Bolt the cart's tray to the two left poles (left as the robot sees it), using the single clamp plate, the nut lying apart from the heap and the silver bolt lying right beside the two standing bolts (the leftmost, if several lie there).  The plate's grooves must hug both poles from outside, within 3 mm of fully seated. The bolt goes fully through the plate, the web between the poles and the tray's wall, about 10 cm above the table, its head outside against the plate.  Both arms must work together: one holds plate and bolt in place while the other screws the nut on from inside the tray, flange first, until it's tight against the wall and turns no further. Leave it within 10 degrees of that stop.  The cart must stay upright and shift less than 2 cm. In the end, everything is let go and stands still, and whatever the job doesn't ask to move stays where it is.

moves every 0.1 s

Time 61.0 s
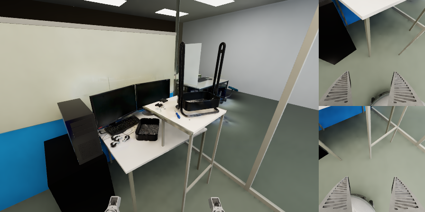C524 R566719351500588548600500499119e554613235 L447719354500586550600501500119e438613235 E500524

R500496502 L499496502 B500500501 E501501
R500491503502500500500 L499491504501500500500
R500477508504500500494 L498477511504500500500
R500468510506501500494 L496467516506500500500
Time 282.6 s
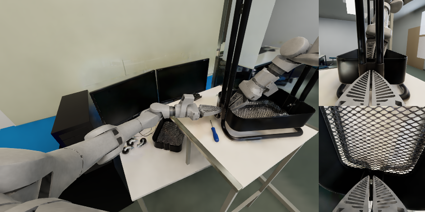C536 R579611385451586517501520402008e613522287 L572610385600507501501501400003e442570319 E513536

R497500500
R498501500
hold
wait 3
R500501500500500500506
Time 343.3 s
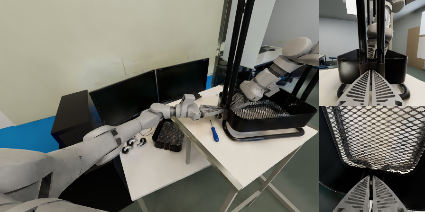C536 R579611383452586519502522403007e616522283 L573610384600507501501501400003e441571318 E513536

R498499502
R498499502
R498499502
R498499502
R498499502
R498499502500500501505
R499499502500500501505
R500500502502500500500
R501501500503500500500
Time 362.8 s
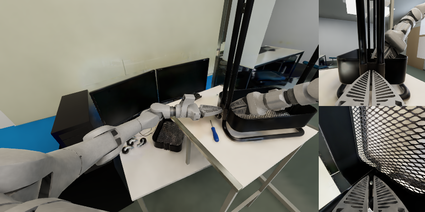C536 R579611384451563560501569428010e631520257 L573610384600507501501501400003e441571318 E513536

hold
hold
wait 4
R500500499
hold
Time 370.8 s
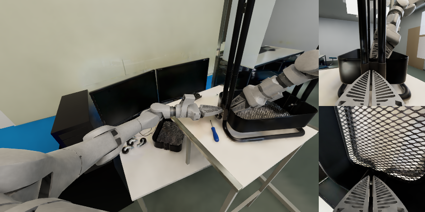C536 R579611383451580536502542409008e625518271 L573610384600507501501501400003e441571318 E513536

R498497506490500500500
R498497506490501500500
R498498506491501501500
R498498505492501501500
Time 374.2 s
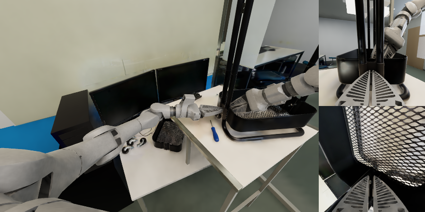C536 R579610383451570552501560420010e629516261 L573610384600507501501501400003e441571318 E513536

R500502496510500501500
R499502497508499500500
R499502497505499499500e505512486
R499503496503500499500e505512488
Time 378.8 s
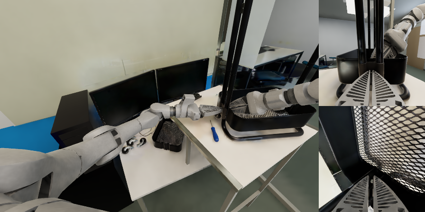C536 R579609384451562561500570428010e631521256 L573610384600507502502501400003e441571318 E513536

R503507498
R503508498
R503507498
R502506498
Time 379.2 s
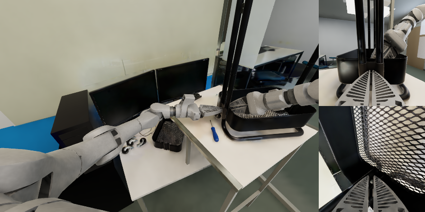C536 R579610385450562561500570429010e631521256 L573610384600507502502501400003e441571318 E513536

R502506498
R502506498
R502506498
R502506498
R502506498
R502506498
R502506498
R502506498
R502506498
R503506497
R504505497
R504505497
R505505497
R506504496
R506504496
R506503497
R506503497
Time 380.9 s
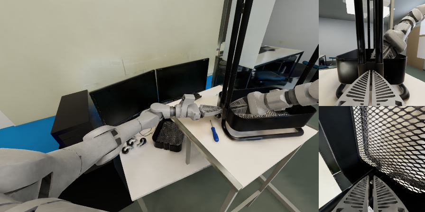C536 R579610384450562561500570428010e631521256 L573610384600507502501501400003e441571318 E513536

R506504497
R505504497
R504504498
R504504498
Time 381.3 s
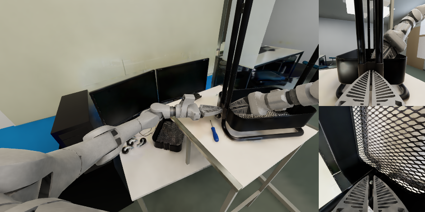C536 R580610384451563560500570428010e631521255 L573610384600507502501501400003e441571318 E513536

R503503498
R502502499
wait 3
R499501501
R499501502
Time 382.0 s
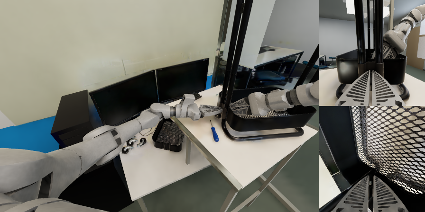C536 R580611383451563560501569428010e631521256 L573610384600507502501501400003e441571318 E513536

R499501503
R498501503
R497501503
R498501502
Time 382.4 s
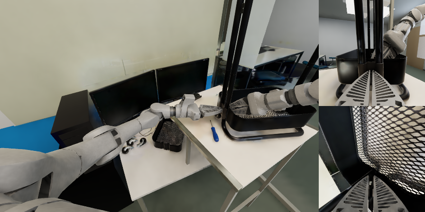C536 R580611384451563560502569428010e631521256 L573610384600507502501501400003e441571318 E513536

R498501502
R498500502
R497500501
R497500501
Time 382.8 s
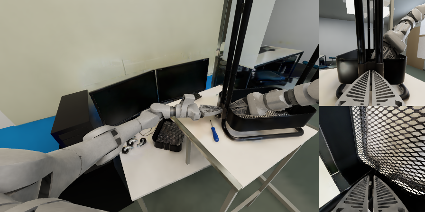C536 R579611384451564560502569428010e631521257 L573610384600507502501501400003e441571318 E513536

R498500502
R499500502
R499500502
hold
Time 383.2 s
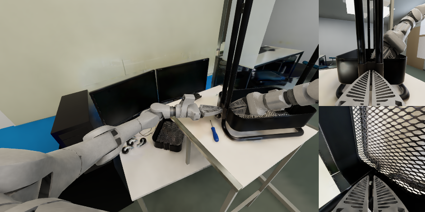C536 R579611384451563560501569428010e631521257 L573610384600507502501501400003e441571318 E513536

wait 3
R500499501
hold
R499500501
hold
R499500500
R498500500
hold
hold
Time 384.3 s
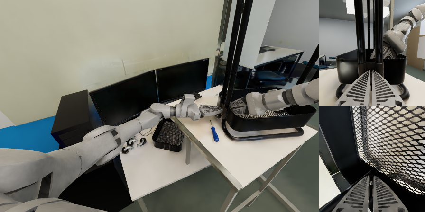C536 R579611385451563560501569428010e631521257 L573610384600507502501501400003e441571318 E513536

R499499500500500501496
hold
hold
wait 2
R499499500499500500506
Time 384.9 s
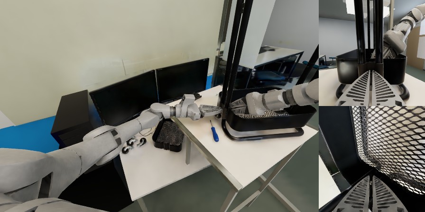C536 R579611385451563560501569428007e631521257 L573610384600507502501501400003e441571318 E513536

R499498501497500500500
R499498501494499499500
R498498502492499499500
R498498502490500500500
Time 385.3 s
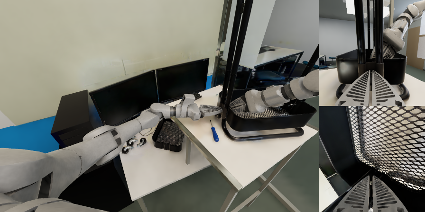C536 R579611384451569553501561421007e629519261 L573610384600507502501501400003e441571318 E513536

R498498502489500500500
R498498502489499499500
R498498503489499499500
R498499503488500500500
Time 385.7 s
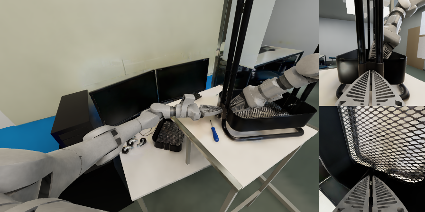C536 R579611384451578540501547412007e625518269 L573610384600507502501501400003e441571318 E513536

R498499503488500500500
R498499503489500500500
R498499503489500500500
R498499503490500500500
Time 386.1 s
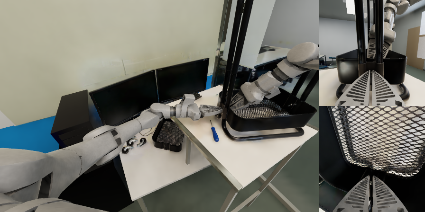C536 R579611384451583526501531405007e620520278 L573610384600507502501501400003e441571318 E513536

R498499503491500500500
R498499503494500500500
R498500503496500500500
R498499503
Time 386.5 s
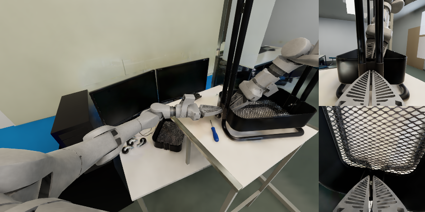C536 R579611384451585519502523403007e615523284 L573610384600507502502501400003e441571318 E513536

R498499503
R498499502
R498498502
R498498502
R498499502
R498499502
R498498502
R498498501 L499500500
R499499501 L498500500
L497500500
R499498501 L496500500
R499498500 L496500500
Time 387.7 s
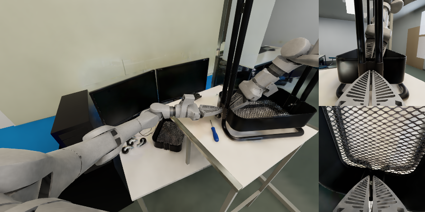C536 R579611385451585519502523403007e615523285 L573610384600507501501501400003e441571318 E513536

Re498492501 L495500501
Re498491502 L496499501
R500497501 L496499501
R500498501 L496499501499499500500
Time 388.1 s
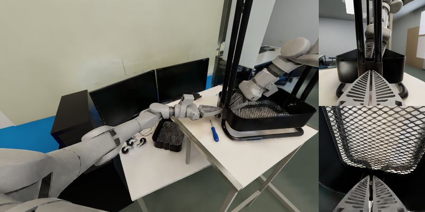C536 R578611384451585519502522403007e615522285 L572610383600507501501501400003e440571318 E513536

L496500502
L495501503498499500500
L496501503492499499500
L496501502486499499500
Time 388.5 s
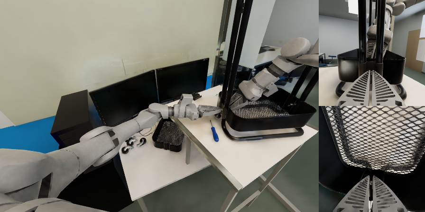C536 R578611384451585519502522403007e615521285 L571610384600507501502493400003e439571318 E513536

Re497492502 L497502501483499500505
Re497492502 L498501500482499500505
L498501501481498500505
L498501501481498500500
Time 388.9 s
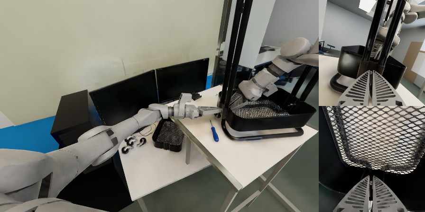C536 R578611385451585519502523403007e614520285 L571610383600507501503467406006e437571318 E513536

L498503501481499500500
L498503502481499499500
L498499502481498499500
L499499501481499500500
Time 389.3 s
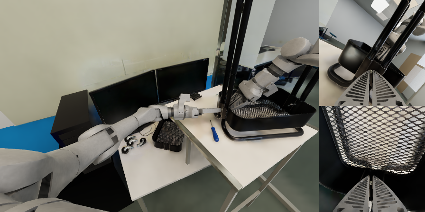C536 R578611385451585519502523403007e614520285 L570611383600506501504442418006e438570318 E513536

L499501501481499500506
Re498494501 L499500503481498499506e504500501
Re497494501 L499500502482498500505
L500502499481499500500
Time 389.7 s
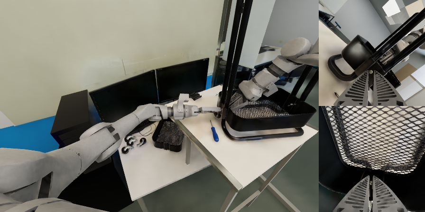C536 R578611385451585519502522403007e613518286 L570611383600506501505423437011e439569319 E513536

L499502500481499499500
L499500502481499499500
L500500502481499500500
L500499502481499500500
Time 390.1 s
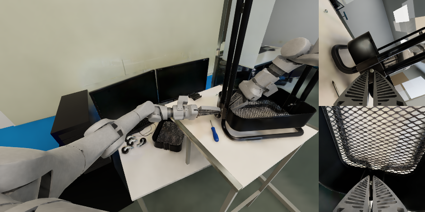C536 R578611385451585519502522403007e613518286 L570611383600506501506408460012e442567321 E513536

L500499501481499500506
L500500501481498499506
L500499501481498499505
L500500500481499500500
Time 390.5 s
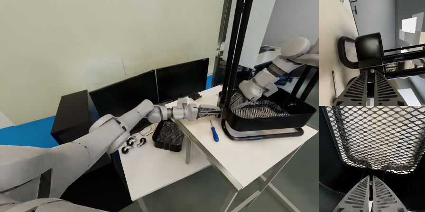C536 R578611385451585519502523403007e613518286 L570612383600506502506401487017e446565323 E513536

L500499501486500500500
L501497501490500499500
L501497502495500500500e508493503
L501498501e500500500
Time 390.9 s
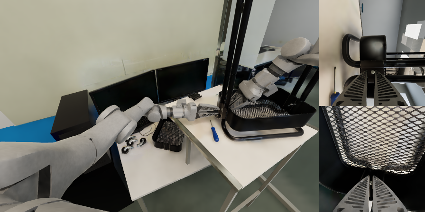C536 R578611385451585519502523403007e613518286 L569611384600506502506400498018e451560325 E513536

L503497497
L501501496
L499502499
hold
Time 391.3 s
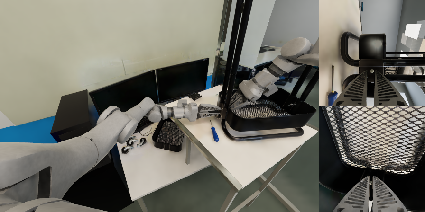C536 R578611385451585519502523403007e613518286 L570611383600506501506400500018e451561325 E513536

hold
hold
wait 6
R500500500 L502499500
R500501500 L502498500
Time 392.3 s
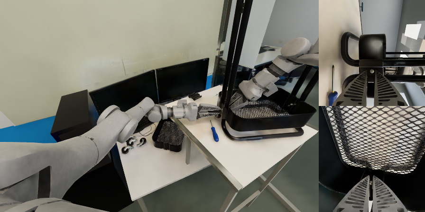C536 R578611385451585519502523403007e613518286 L570611383600506501506400500018e451560325 E513536

L502499501e498504498
L502499500
L505500495
L503502497
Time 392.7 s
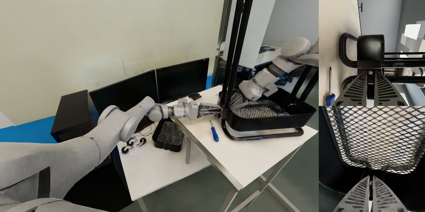C536 R578611385451585519502523403007e613518286 L571610384600506501506400499018e451561325 E513536

L502502498
L503500499
L503500500
L503501500
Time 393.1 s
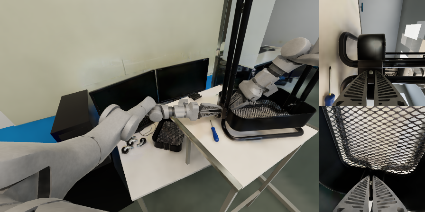C536 R578611385451585519502523403007e613518286 L572611384600506501506400500018e452560325 E513536

L502500500
L502500500
L502501500
L502501499
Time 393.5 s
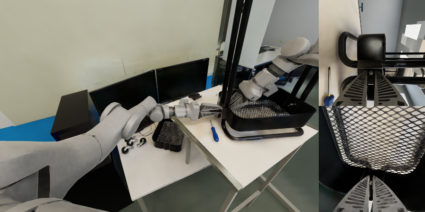C536 R578611385451585519502523403007e613518286 L572611384600506501506400500018e454559325 E513536

L502500500
hold
hold
hold
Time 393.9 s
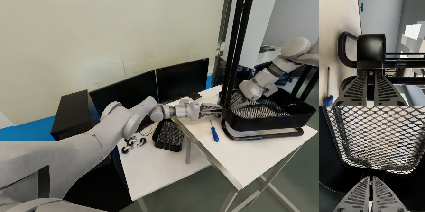C536 R578611385451585519502523403007e613518286 L573610384600506501506400500018e454558325 E513536

hold
L501501499
L501502499
hold
hold
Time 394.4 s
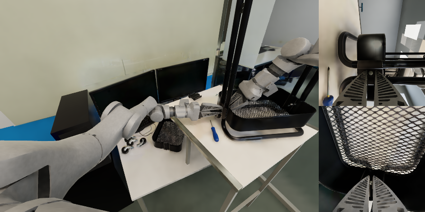C536 R578611385451585519502523403007e613518286 L573611384600505502505400500018e454558326 E513536

L501501499500500500490
L501501500500500500490
L501502499
L500501500
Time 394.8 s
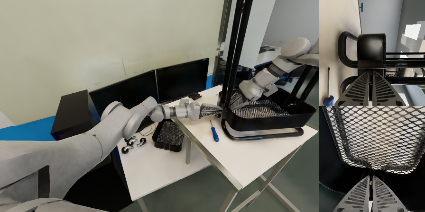C536 R578611385451585519502523403007e613518286 L573611384600506502506400499006e455558326 E513536

hold
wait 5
L500500500500500500512
L500500500500500500512
L500500500500500500508
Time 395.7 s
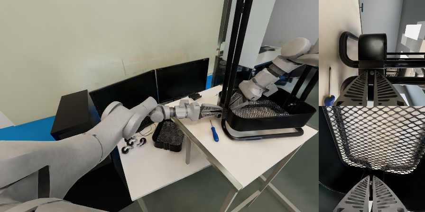C536 R578611385451585519502523403006e613518286 L573611383600506502506400500015e455558326 E513536

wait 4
L501498500
L502499500
L502499500
L502499500
L502499500
L502498500
L502498500
L502499500
L502499500
L501498500
L501498500
L501499500
L501499500
L501498500
L501498500
L500499500
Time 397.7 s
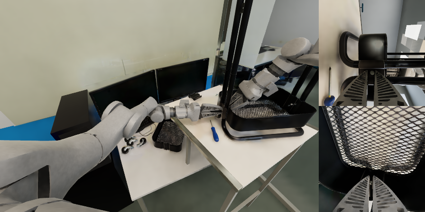C536 R579611385451585519501523403006e613518286 L573612384600506502506400500017e455558326 E513536

L499499499
L499498500
L498498500
L497499500
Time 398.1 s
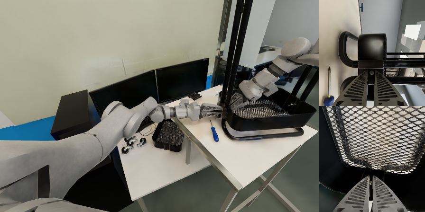C536 R579611385451585519501523403006e613518286 L573611384600505502505400499017e454559325 E513536

L497500500500499500500
L496502500500493500500
L496503501499490499500e561435509
R497500497 L491505498500492499500e571416517
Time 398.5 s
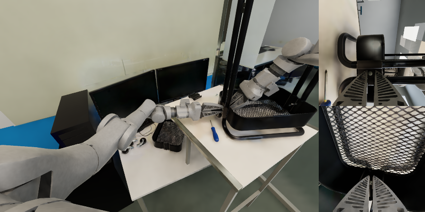C536 R580611386452585520501523403006e613518286 L574610385600505505505400497017e449566322 E513536

R496500497 L490506496498494499500e581400525
R496500497 L490508495494495499500e590399526
R495500497 L489509496492495499500e595403524
R493499499 L486511499491495499500e598413519
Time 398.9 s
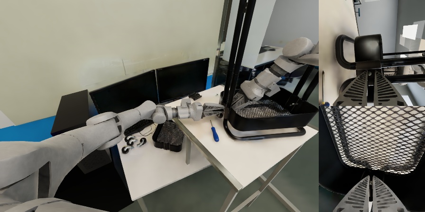C536 R581612384452586519501522403006e614518286 L575610384600504506505400493016e446560325 E513536

R492498500 L483510503491494499500e596424514
R492498501 L482510506493494500500e590436508
R491498502 L481511510494494502500e580448503
R494498501 L500500500500500500500 B500500500
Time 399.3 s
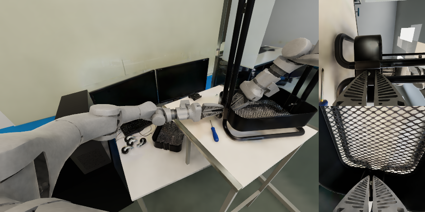C536 R580612385452586519501522403007e613518286 L574609384600501506502400496018e451554327 E513536

R495498500 L500500500500500500500 B500500500
R495498501 L500501498
R495498501 L499501498
R495498501 L498500499
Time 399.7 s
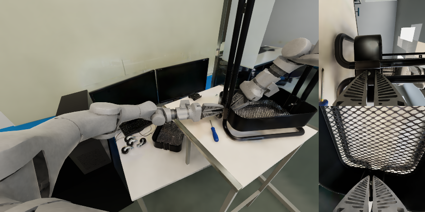C536 R580612385452586519501522403007e613518286 L574609384600501507501400496017e451553328 E513536

R496498501
R496498501
R496498501 L498501499
R496498501 L497501499
R496498501 L497501499
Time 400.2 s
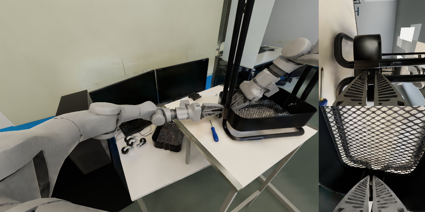C536 R580611385452586519501522403007e613518286 L574608383600500506501400497017e451553328 E513536

R496498500 L496502500
R497499500 L496503501
R498499500 L496503501
L496502501
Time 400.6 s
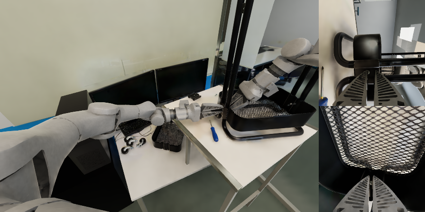C536 R579611385451585519501523403007e613518286 L573608383600500506500400497017e450553328 E513536

L496503501
L496503501
L495502500
L495503500
